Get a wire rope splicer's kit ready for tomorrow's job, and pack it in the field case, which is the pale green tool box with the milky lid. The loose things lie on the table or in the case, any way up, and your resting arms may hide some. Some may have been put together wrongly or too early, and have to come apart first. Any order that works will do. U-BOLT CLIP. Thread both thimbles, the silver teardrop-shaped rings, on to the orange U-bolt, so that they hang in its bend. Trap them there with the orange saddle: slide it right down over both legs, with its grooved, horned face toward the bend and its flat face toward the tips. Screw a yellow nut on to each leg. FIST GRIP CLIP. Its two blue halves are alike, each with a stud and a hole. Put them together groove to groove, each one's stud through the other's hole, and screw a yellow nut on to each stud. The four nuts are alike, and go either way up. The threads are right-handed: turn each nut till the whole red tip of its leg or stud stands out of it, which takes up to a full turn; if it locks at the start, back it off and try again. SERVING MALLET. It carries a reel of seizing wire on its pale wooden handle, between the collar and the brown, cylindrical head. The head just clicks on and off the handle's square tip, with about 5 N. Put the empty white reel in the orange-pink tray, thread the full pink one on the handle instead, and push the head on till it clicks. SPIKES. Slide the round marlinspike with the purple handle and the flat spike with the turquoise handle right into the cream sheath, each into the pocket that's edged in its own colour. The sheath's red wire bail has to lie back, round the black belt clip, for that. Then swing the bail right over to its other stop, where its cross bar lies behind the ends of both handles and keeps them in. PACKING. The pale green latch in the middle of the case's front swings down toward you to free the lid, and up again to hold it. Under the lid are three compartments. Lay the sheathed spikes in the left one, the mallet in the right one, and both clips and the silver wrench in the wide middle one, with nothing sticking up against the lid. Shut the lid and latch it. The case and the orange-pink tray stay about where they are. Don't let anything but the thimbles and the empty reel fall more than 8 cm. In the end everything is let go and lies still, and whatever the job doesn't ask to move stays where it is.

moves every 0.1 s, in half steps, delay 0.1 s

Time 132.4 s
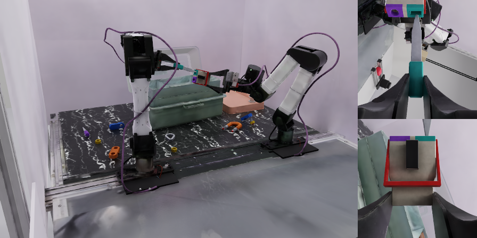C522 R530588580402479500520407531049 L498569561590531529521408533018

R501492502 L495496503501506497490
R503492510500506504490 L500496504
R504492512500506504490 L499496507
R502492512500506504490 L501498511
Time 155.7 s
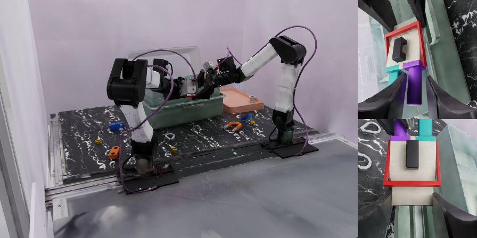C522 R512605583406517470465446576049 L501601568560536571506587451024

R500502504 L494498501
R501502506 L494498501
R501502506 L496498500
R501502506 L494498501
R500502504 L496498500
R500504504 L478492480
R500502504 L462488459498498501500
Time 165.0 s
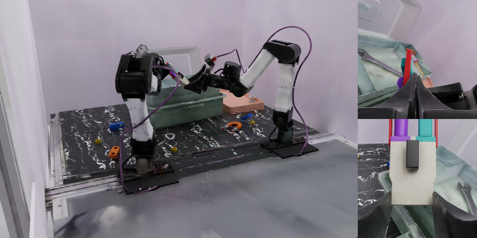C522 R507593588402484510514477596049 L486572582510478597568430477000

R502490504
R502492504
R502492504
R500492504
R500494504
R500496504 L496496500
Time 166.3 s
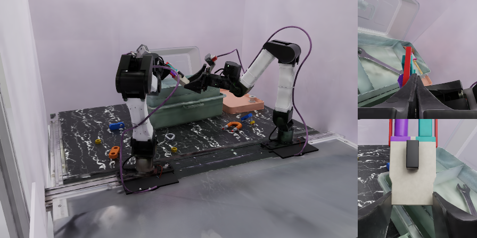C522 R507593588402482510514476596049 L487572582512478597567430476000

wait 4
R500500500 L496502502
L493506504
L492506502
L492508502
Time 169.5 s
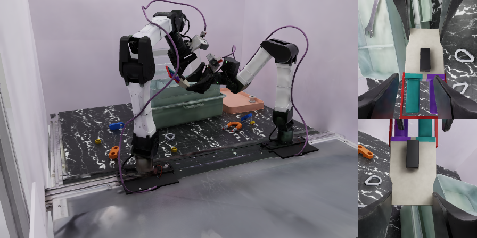C522 R507590573408487462473452583049 L502574566534575557532548418047

R496516514497504495490 L503508489497504504500
R497512511497502495490 L502506492
R497510506 L500504496
R497506504 L498504496
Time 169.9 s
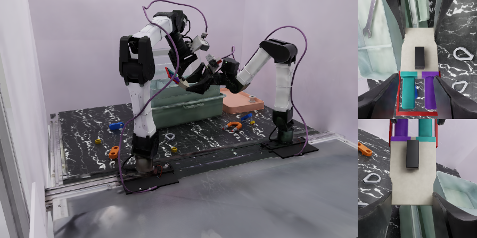C522 R507592575408488463473453584049 L502575565534576556529548417047

R500504500 L498504496
L498504496
L499502498
hold
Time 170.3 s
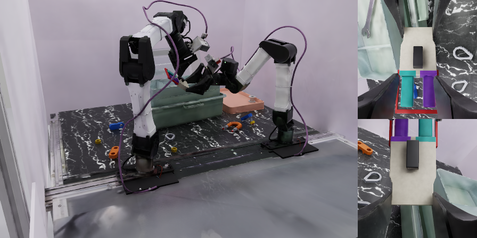C522 R507592575408489463472454584049 L502576565534576555529547417047

hold
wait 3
L507514510501496497500
L516530521500494496500
L522544529
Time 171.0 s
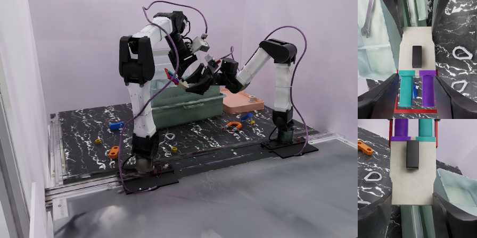C522 R507593575408489463472454584049 L502577565534577555529547417047

L526544536
L522534533503496496500
L519528531501496497500
L513512525502498499500
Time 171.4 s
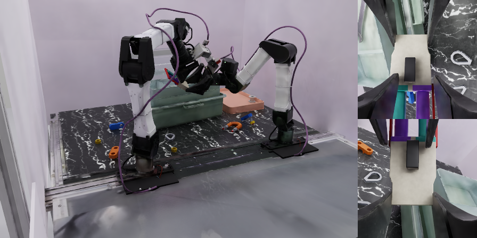C522 R507593575408489463472454584049 L504582567534576555530547417047

L510502519
L508502516
L508500514
L508500514
L508500514
L508500514
L508500514
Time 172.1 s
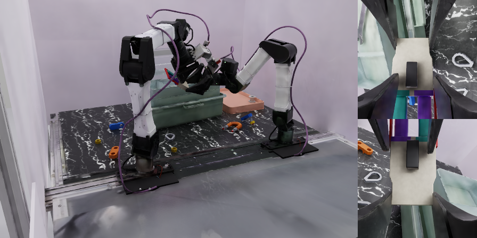C522 R507593575408489463472454584049 L505583568534576555530547417047

L507500512502498499460
L505498509502498499460
L503494505502500499466
L503496501501500497488
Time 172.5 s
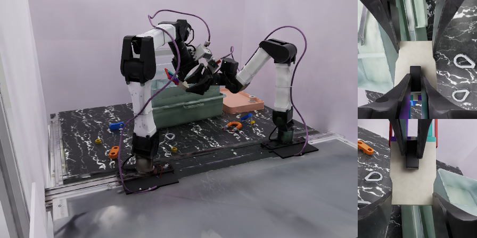C522 R507593575408489463472454584049 L505583569533577555529547417014

L503496501501500497488
L503496501501500497488
L503496501
L503496501
L503496501
L503496501
L503496501
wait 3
R500502500498502501514
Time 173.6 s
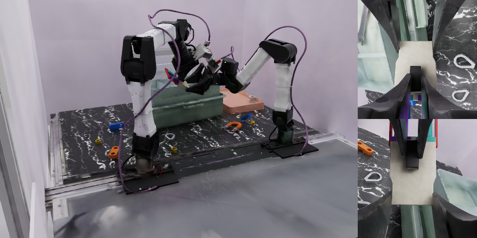C522 R507592575408489463472454584049 L505583569533576555530547417014

R500502500498502501514
R500502500498502501513
R502508499
R527518504494500492500
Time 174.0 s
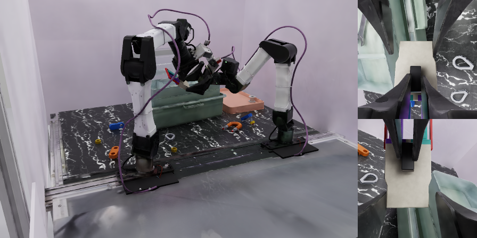C522 R506591576407487465475452584062 L506583569534576555531547417014

R550526509488500490500
R578560527467526468500
R592588542446548449500
R606602534431566435500
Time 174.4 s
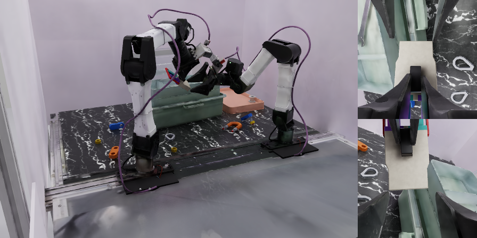C522 R515594580403491476481461590062 L506583569534576555531547417014

R616612531422576426500
R626612542424574425500 L478476518510480490490
R635608550427570426500 L458448536523460479490
R645614556433566425500 L437424561534434462490
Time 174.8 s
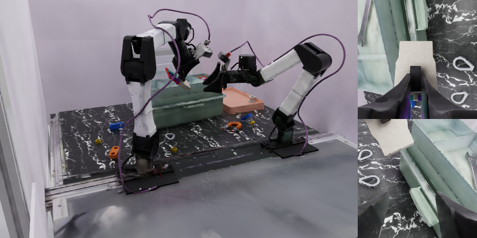C522 R533597587401512512510486598062 L506582571535574557535547419014

R648604553437558429500 L417404578543412450490
R651598545440554430500 L404408587550396440490
R653600541440552430500 L398424593551388434490
R651596533440550430500 L396468598548384433490
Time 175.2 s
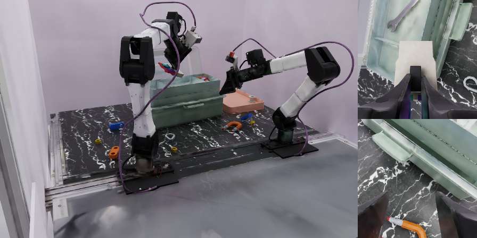C522 R555607600419545539544501590062 L495571582521554581573547450014

R648592528440550430500 L392496603546382433490
R637590515440550430500 L393516597543386436490
R626588503441550427500 L398526593541388437490
R593580487446540436500 L403518590543392441490
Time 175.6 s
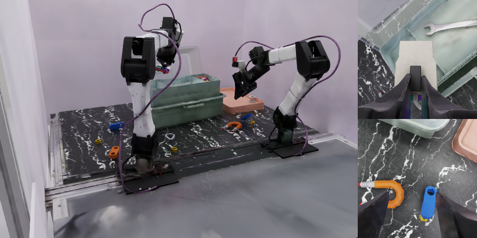C522 R573617607447573543566503575062 L484573594493541591595530494014

R566574479451532442500 L407504585545396444490
R541554474461522460500 L426518564538418457490
R523538474470516473500 L444528543531438470490
R509520479479510486500 L464524517525460482490
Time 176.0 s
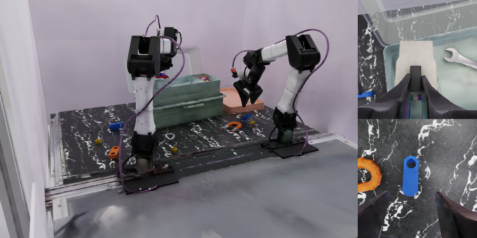C522 R584627607478592533578496563062 L474582608462536586592506538014

R502510483485506492500 L475524504515474490490
R496508484487502498500 L479518500509482495490
R492508484488500499500 L484510500508486498490
R490508485488498499500 L483506498506488499490
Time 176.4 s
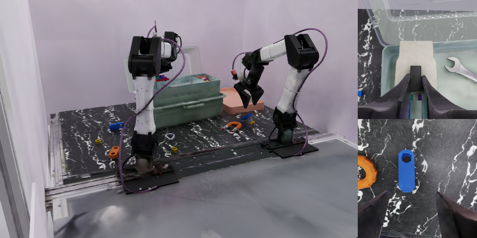C522 R585627607482593533580494560062 L473584609459534585590500544014

R490508485487498500500 L482506496504488500490
R491508487489498501500 L484506495504488500490
R494504489492498502500 L484506495504488500490
R495502491 L485506497503490501490
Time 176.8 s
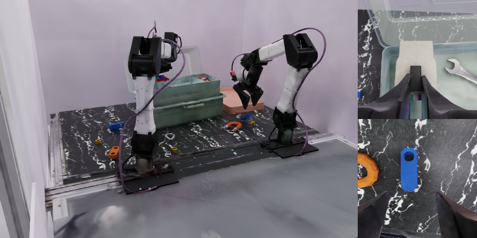C522 R585628605483594529579496561062 L473585609457532584589500546014

R495500496 L489500497502492499490
R495500498 L493496499
L496498500
hold
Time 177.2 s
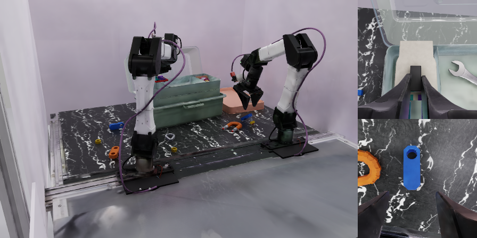C522 R584629604482595527579498561062 L472585608454532583587499549014

hold
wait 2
L498510505504498498490
L497524511508496498490
L497546511506496499490
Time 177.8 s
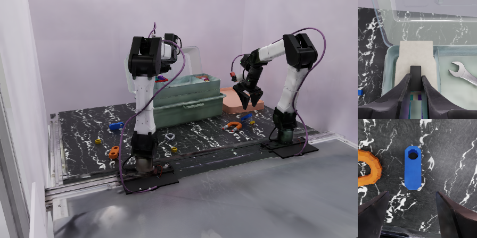C522 R584629604482595527579498561062 L472585609454531583587497549014

L497568506
L496568502
L498554501500500500490
L498534501
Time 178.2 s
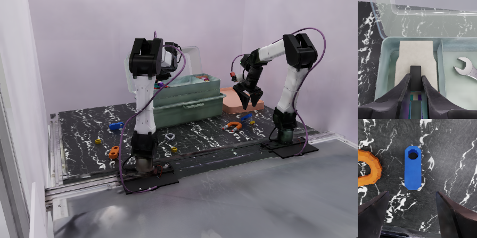C522 R584629604482595527579498561062 L471596609453532582587499550014

L498524501502500499490
L500518500
L499516498498502501490
L499514498
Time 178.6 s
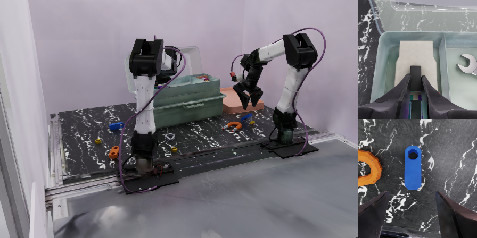C522 R584629604482595527579498561062 L471598609453531583587498550014

L499514498
L499512498
L501512497
L501512497
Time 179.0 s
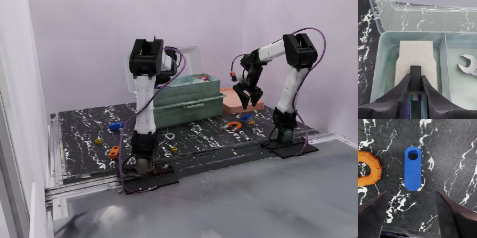C522 R584629605482594527579498561062 L471599609453531583586498550014

L502508499
L503504501
hold
hold
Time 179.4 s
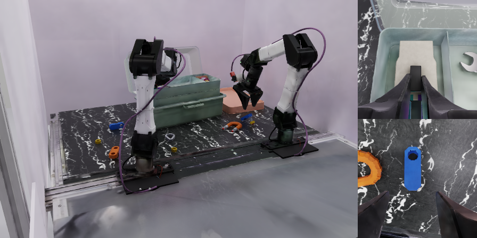C522 R584629605482594527579498561062 L471600609453531582586498550014

R495522507501500502494 L503500501498502501514
R489542513503498505494 L503500501498500501514
R486560512502498504490 L503500501498500501513
R488576504499496503494
R493576495496498502495 L500472496
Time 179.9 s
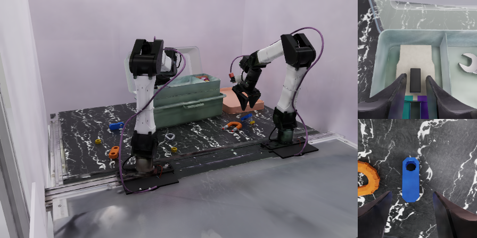C522 R582634608480594529579497562051 L471599609453531583587498550027

R494568494496498502500 L500442491498500501500
R499554489496500500500 L500416491
R500544487 L499402489
R502528487 L499406485
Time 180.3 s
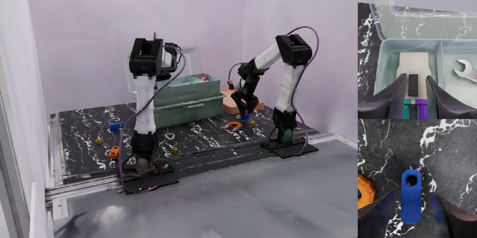C522 R581641608480594528578498562051 L471591611453530583587497550027

R506514490 L498412483
R506510490 L498440479494500501500
R507510487 L498464479492500502500
R507510487 L498484479492500502500
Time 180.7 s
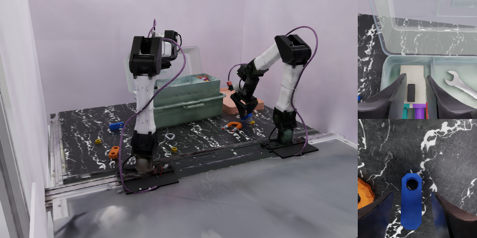C522 R581642609480594529578498563051 L471580611453529583587497550027

R508510489 L499490480494500501500
R508508489 L498488483
R508510489 L500484487
R505508488495502498460 L500482487
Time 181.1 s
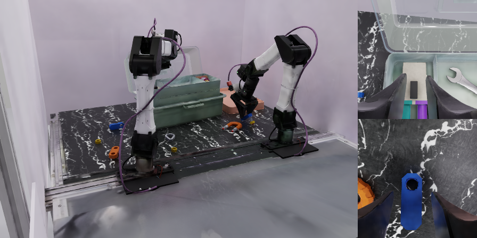C522 R581642608480594528578498563051 L471581610453531582587499550027

R505508488495502498460 L500482487
R505508488496500497462 L499482489
R508508489496502497475 L500482491
R506508490496500497475 L501482493
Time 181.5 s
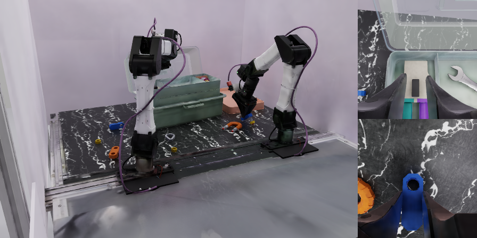C522 R581642608480594528578498563026 L471581609453532582587500550027

R506508490496500497475 L501490497
R506508490
R506508490 L501504502
R506508490 L501506502
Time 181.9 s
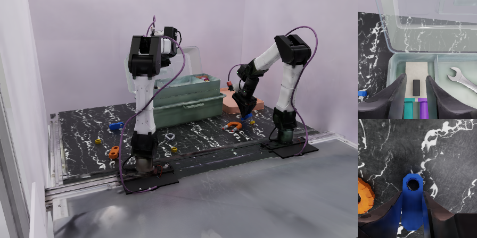C522 R581642608480594528578498563026 L471578609453531583587498550027

R506506490 L501506502
R506506490 L501506502
R506506490 L501506502
R506506490 L501506502
R506506490 L501506502
R506506490 L501506502
R506506490 L501506502
R506506490 L501506502
R506506490 L501506502
R506506490 L501504502
R506474486496502500490 L529500498502514517500
R508440480494502501490 L555496493507528535500
R519412463479510507490 L575496478512542552500
R523386458472520515490 L586480466518552563500
R519364456459534524490 L591456454525560573500
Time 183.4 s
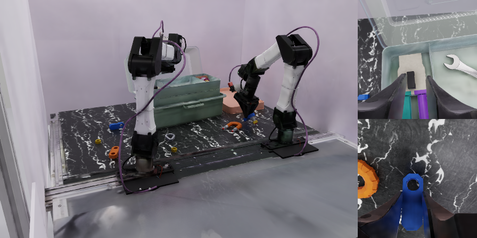C522 R584637603481597518580505560026 L480586605462526589592517534027

R516360437443544526490 L598442450531566579500
R504356414430554530490 L614448442530574586507
R492356400419562532490 L626460438528580591507
R470374401414570530490 L630472433526584595507
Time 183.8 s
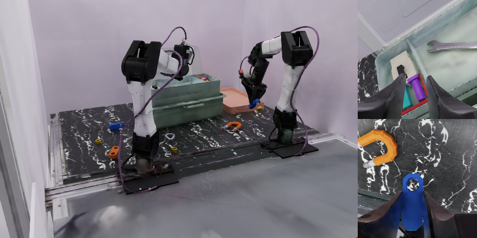C522 R588618596472596500590527535026 L496585595489509599586551505034

R448388410411576529490 L632480430526586595500
R412424424407574522490 L632492428525586593500
R385452441405574517490 L631506426522586593500
R371478471414566512490 L624518427520582589505
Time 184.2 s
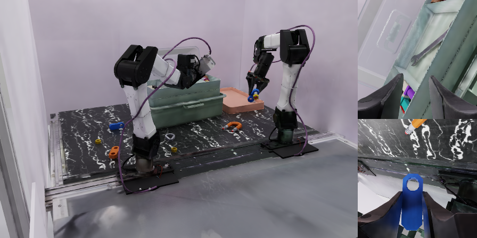C522 R582610586460588475591540494026 L512586585523506597557580482035

R365494493421558508490 L619528425520580585505
R376502509433550506490 L610544430515574580500
R386504524444544505490 L601556435513568575500
R404504528457534505490 L594554443512564569500
